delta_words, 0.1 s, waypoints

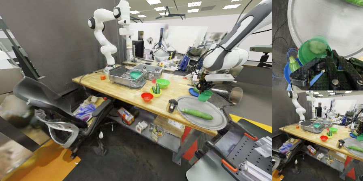R 525 348 527, 11 99 -2, -98 11 14, 6. Camera 468, 1 54 84, 100 -2 0

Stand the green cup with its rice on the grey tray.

R right 1 down 29 near 26 tipaway 1 cw 1 close 6
